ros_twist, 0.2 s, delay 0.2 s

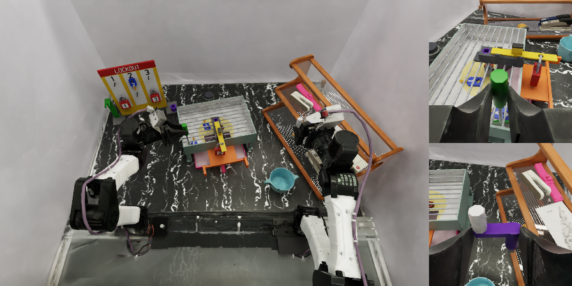R 269 -286 303, 97 18 -16, 18 -98 -1, 57. L 314 136 223, 40 -92 1, -92 -40 0, 18. Camera -192 2 962, 51 2 -86, 1 -100 -2

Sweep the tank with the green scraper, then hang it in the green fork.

right_twist: {linear: {x: 0.000, y: 0.000, z: 0.000}, angular: {x: 0.00, y: 0.00, z: 0.00}}
right_gripper: {position: 0.016}
left_twist: {linear: {x: 0.000, y: 0.001, z: -0.003}, angular: {x: 0.00, y: 0.00, z: 0.00}}
left_gripper: {position: 0.000}
